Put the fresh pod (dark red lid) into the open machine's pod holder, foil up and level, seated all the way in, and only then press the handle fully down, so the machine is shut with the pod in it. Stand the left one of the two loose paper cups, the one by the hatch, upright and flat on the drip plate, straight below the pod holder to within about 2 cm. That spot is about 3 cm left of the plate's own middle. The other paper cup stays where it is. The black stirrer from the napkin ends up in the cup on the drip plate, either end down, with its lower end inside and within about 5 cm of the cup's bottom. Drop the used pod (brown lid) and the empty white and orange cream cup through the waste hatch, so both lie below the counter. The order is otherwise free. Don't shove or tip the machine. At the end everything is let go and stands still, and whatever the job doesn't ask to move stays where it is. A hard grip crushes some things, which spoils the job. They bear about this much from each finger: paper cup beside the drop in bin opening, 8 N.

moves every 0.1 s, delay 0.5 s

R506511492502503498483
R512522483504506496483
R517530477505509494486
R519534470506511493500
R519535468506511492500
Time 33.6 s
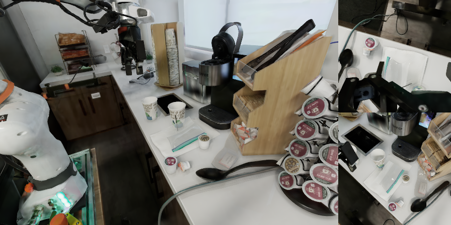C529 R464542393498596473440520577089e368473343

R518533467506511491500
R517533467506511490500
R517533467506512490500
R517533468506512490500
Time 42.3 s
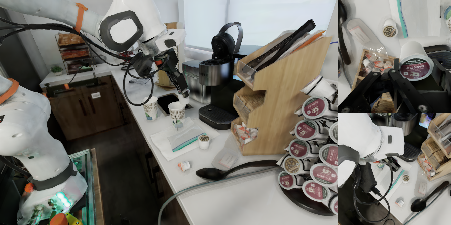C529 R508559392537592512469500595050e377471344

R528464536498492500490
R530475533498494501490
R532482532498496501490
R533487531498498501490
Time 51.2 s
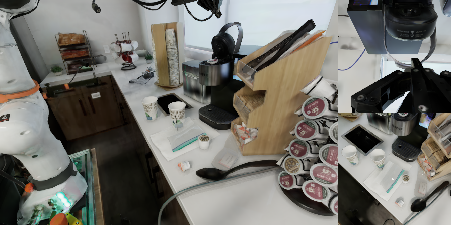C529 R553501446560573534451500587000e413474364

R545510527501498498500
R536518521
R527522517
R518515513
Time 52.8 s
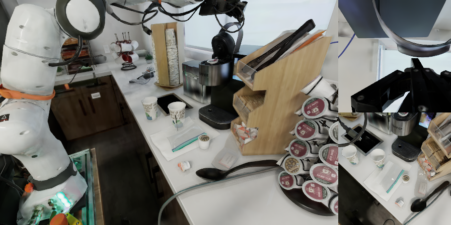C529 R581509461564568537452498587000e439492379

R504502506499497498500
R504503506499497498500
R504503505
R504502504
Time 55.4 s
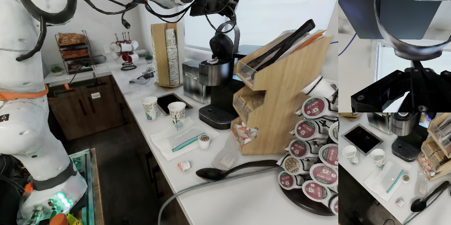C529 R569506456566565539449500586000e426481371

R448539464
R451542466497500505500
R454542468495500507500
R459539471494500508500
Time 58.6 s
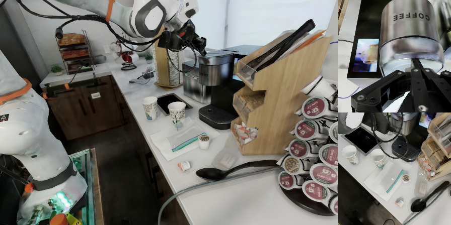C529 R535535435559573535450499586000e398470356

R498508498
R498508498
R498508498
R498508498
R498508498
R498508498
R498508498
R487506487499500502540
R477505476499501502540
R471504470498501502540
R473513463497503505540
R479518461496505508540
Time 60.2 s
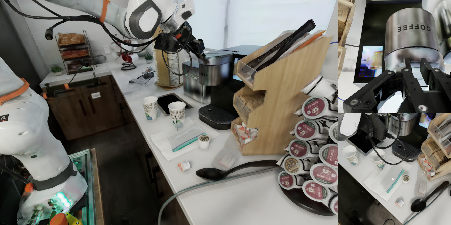C529 R530538430558575533451499587026e394470353

R498515466497510508500
R499516465497511508500
R500515466497510508500
R501516465496511508500
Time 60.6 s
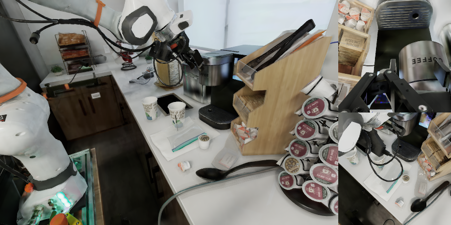C529 R524548418551582526456499590063e389469351

R502517465496511508500
R504517467496511507500
R507521469496511507500
R509525471496511508500
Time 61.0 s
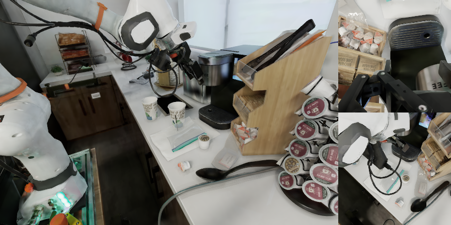C529 R522558405543588519465497594072e389469351

R510526473496510508500
R514530479496508505500
R517533483497505502500
R519533488498503499500
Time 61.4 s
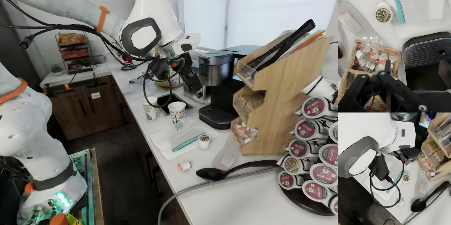C529 R520565396537592513473497596072e390469351

R522532493499502497500
R523528497499501497500
R523522500499501497500
R521511501500500496500
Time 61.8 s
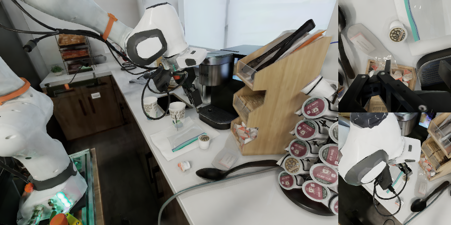C529 R519576387529596507481498598072e395470352

R521506502500500496500
R521503501500500496500
R520503502500500496500
R520502502500500496500
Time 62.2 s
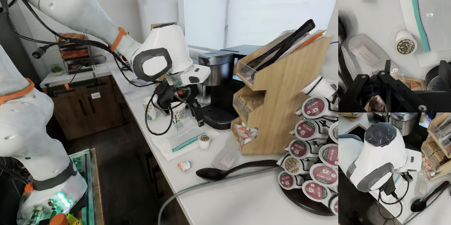C529 R520589384527596506483499599072e403470354

R520502502500500496500
R519501502500500496500
R519501502500500496500
R519500502500500496500
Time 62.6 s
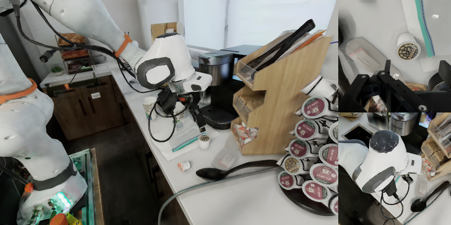C529 R521594384527596506483499599072e407471355

R518498502500500496500
R518495502500500496500
R517492502500500496500
R517491502500500496500
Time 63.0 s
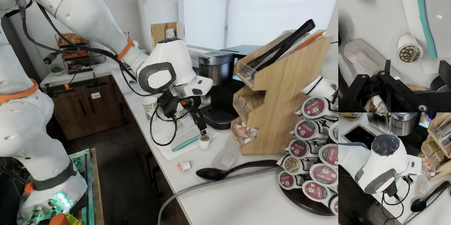C529 R522597384527596506483499599072e410472356

R517490502500500496500
R517490502500500497500
R515492502
R512494502
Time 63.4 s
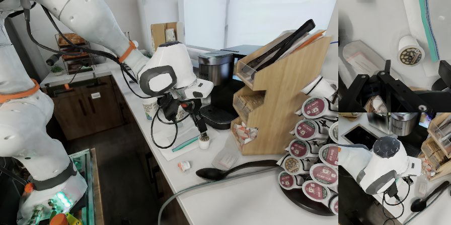C529 R522600384527596505484499599072e412473357

R508498502
R503501501
R500502501
hold
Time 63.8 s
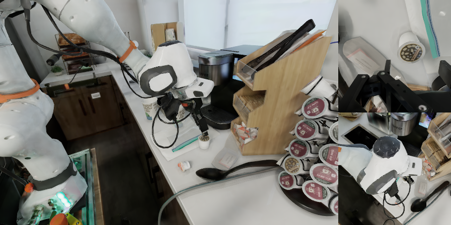C529 R524598384529595506484499599072e412473357

R498500501
R498499501
R498499501
R498499501
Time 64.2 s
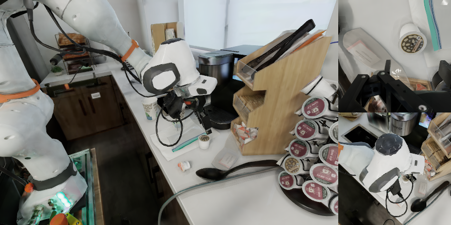C529 R527597384530595506483500599072e413473357

R498499501
R498499501
R498499501
R499499500
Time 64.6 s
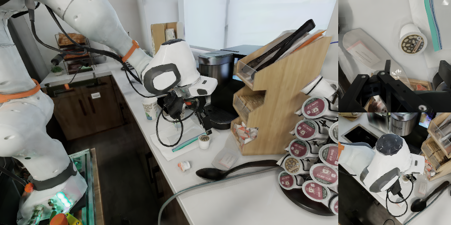C529 R527597384530595506483500599072e413473357

hold
hold
hold
R499510500
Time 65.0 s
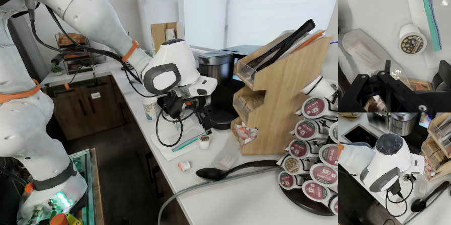C529 R527598385530595505484499599072e413473357

R499520500
R498527500
R499530500
R500528501
R501524501
R501520501
R501517501
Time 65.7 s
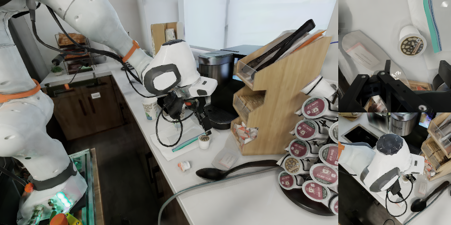C529 R526599385529596505484500599072e414473357

R501515500
R501515500
R501514500
R500513500
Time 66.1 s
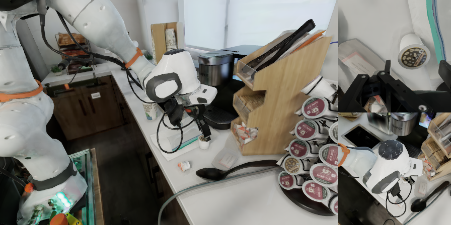C529 R526606385528596505483500599072e419475359

R500510500
R500507500
R500505500
R500505500
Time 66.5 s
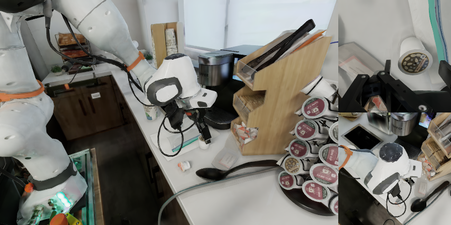C529 R526609385528596505483500599072e421476359

R500505500500500498460
R499504500500500499460
R500502500500500499461
R500500500500500499471
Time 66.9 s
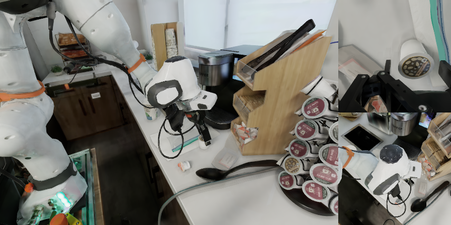C529 R526611385528596505483500599072e422477360

R500499500500500500480
R500499500500500500481
R500499500500500500480
hold
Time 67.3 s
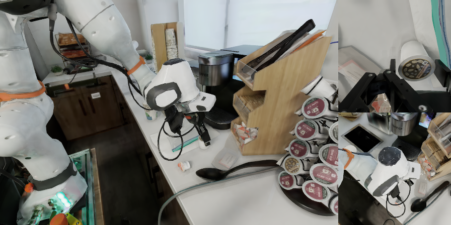C529 R526612385530595505483500599055e423477360

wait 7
R498483501
R496466501
R493445509500499501490
R489430516499498502490
R486423527499497503490
R484423536499496504490
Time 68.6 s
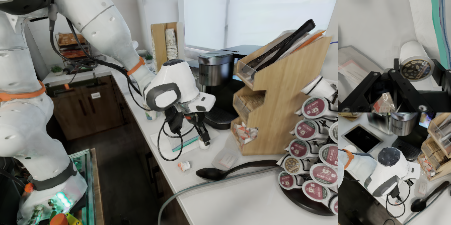C529 R526612385530595505483500599050e422477360

R484436541499496504490
R485449542499496504490
R485466543498497504490
R486478543498497505490
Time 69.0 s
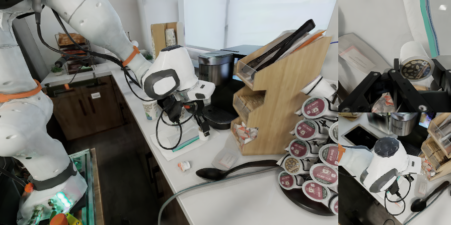C529 R526599388530595506482500598050e414474358

R488484543498497505490
R489490545498497504490
R489493546498497504490
R490497547498497504490
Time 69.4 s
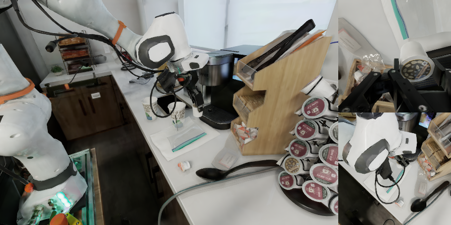C529 R521579400528596507478499598050e403471356

R490499548498497504490
R491500549498497504490
R491501549498497504490
R491502550498497504490
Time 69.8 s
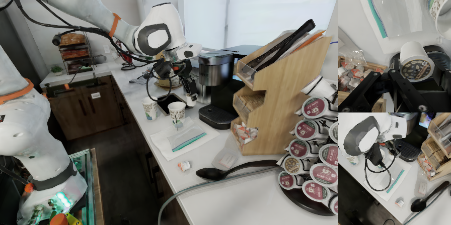C529 R517574413526596507475500597050e401470357

R491503550498497504490
R492503550498497504490
R492506550498498504490
R492509550498498505490
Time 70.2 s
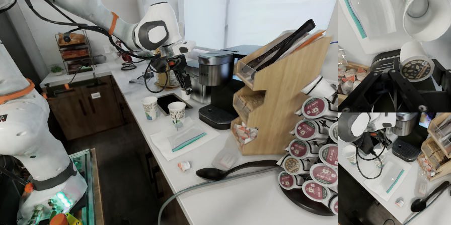C529 R512573426523597507472500596050e403471360

R492512549498497505490
R492517548498497504490
R492520548498497504490
R492522547498498504490
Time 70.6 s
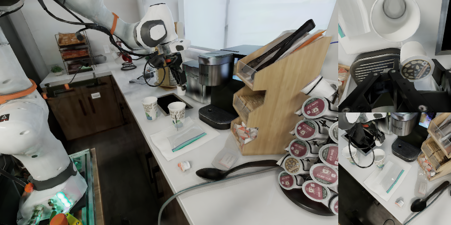C529 R508573442521597507469500595050e407472364

R492525547498498504490
R493527546498498504490
R493527544498498504490
R496521533498498504490
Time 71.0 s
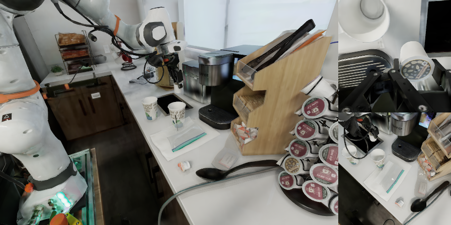C529 R504576453519598507467500594050e411474369

R498518529498499503490
R499515525498499503490
R498514524499499503490
R497513522499499503490
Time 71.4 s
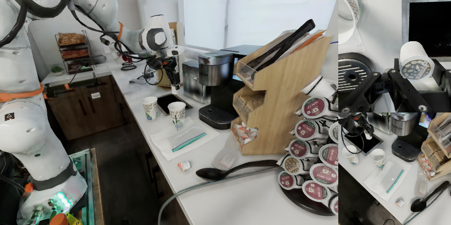C529 R501583466517598507464500593050e417478375

R497512520499499503490
R498510517
R498508515
R498507513
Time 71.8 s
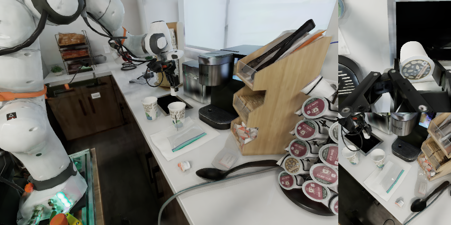C529 R499588473515599506463500593050e421482380

R498507512
R498507512
R498507511
R499506509
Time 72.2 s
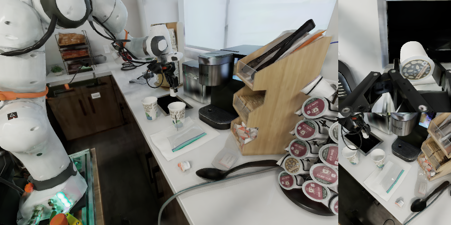C529 R498591478514599507462499593050e423484383

R500504507
R500503506499499502523
R500502505499499502523
R500502504499499502523
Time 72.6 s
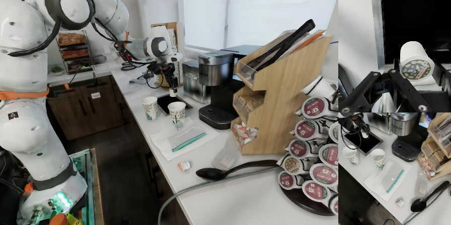C529 R498593480514599507462499593050e424485385

R500502503499499501515
R501501501499500501505
hold
hold
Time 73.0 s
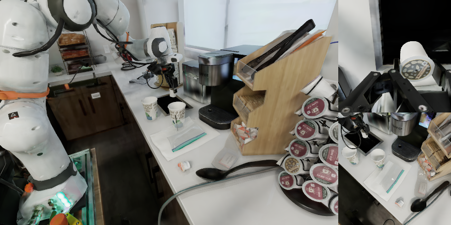C529 R498593481514599506462499592054e425486386

hold
hold
hold
hold
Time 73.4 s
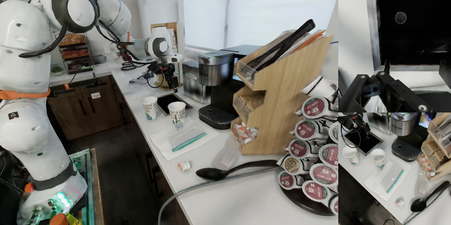C529 R497594482513599505462500592073e426487387

hold
hold
hold
hold
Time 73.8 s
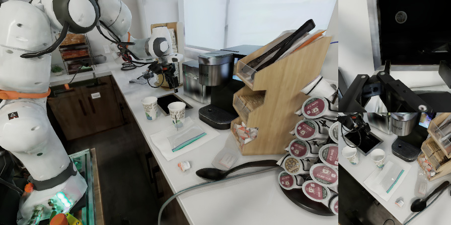C529 R498594482512599505462500592072e426487387

hold
R501495485500500500484
R502490471500500500484
R502486461500500500486
R500482452
R496479449
R493480450
R492481449502499502500
R492483449
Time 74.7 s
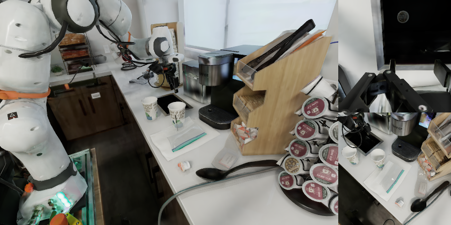C529 R500593478513599504463501593056e425485384

R493485450
R493488448502500501500
R493489447
R493491449
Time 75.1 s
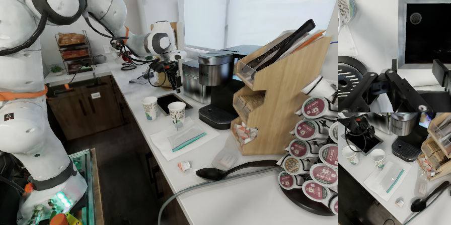C529 R502587465513599503463502593056e421480377

R493493449502500501500
R493495449
R493496450
R493497450503500500500
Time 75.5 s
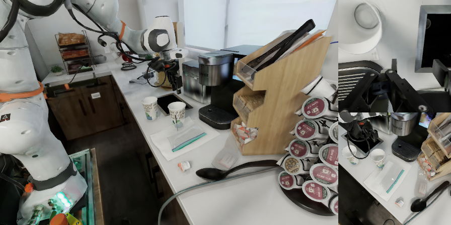C529 R502584452511599503462502593056e415476371

R493498450503500500500
R493498452504501499500
R494498452504501499500
R495498452504500499500
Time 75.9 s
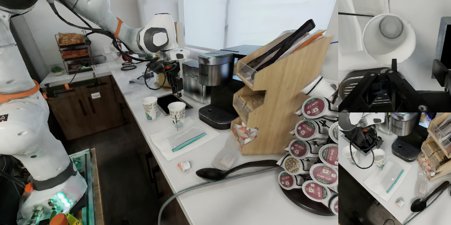C529 R502582438510599501463502593056e409473366

R495498453504500499500
R496498453504500498500
R496498453505500498500
R495498455505500498500
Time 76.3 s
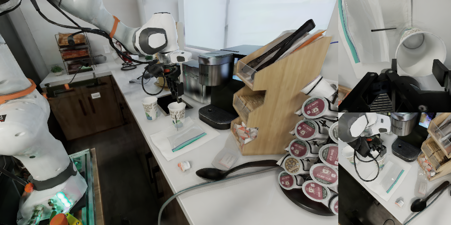C529 R501582421508600500463503593056e403471360

R495498454505500498500
R496499454504500498500
R497499456504500498500
R498503456504500498500
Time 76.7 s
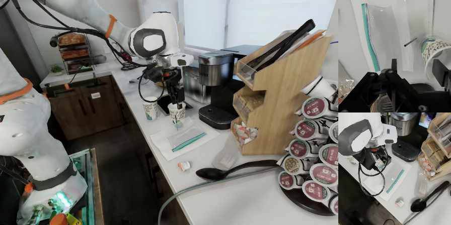C529 R500583406508600500464503593056e398470356

R499506456504500498500
R500509457504500498500
R502515458503500498500
R504519460503500497500
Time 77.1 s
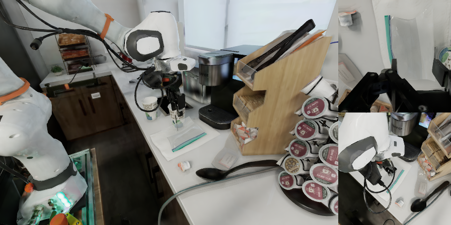C529 R500583392507600500464502593056e393469352

R505522462503500497500
R507527464503500497500
R509529468502500497500
R510528472
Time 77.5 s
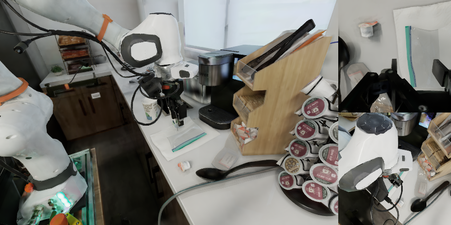C529 R499585380506600501464501593056e391469350

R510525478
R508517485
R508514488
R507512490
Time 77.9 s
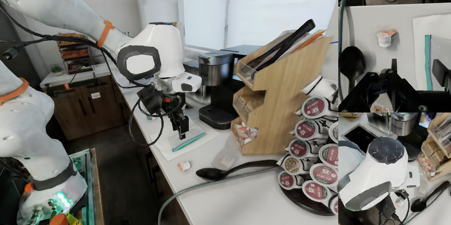C529 R500591368506600502465500594056e392469349

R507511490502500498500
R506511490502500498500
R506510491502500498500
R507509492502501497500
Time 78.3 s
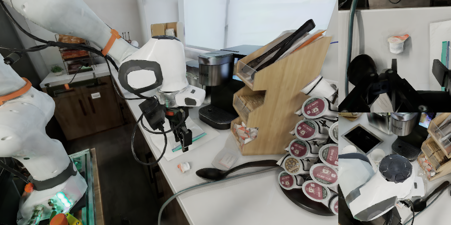C529 R501597361506600501465501594056e397470349

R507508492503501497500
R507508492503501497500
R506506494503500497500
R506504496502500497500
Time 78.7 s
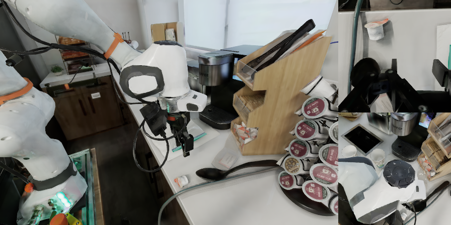C529 R502600359505600501464501593056e399470350

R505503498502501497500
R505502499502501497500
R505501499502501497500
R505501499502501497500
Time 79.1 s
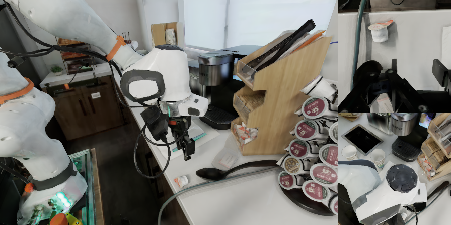C529 R502602356505600501464501593056e401470350

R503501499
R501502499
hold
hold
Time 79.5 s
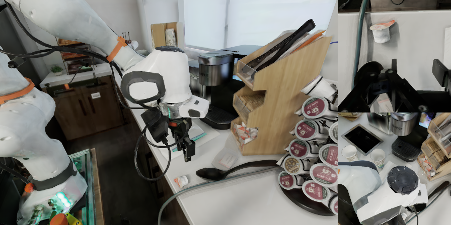C529 R502603356506600501464501593056e402470350

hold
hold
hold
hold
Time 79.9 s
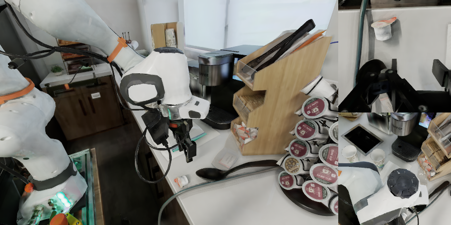C529 R504603356508600503465500594056e402470350

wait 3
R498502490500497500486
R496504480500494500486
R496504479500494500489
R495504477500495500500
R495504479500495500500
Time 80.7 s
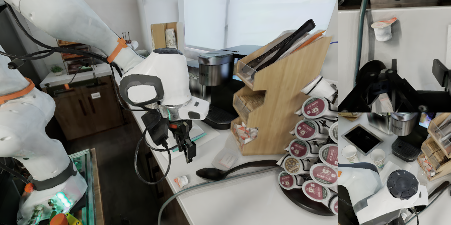C529 R503603356508600503465500594056e402470349

R496504480500495500500
R496503481500496500500
R497503484500497500500
R497503485500497500500
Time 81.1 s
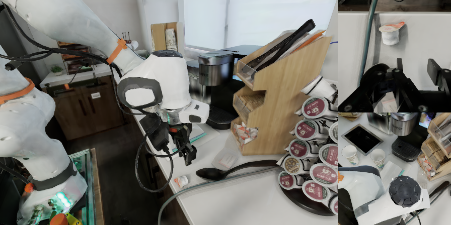C529 R503604352508600503460500592042e402470349

R498502487
R498503487500497500500
R498503486
R498502488
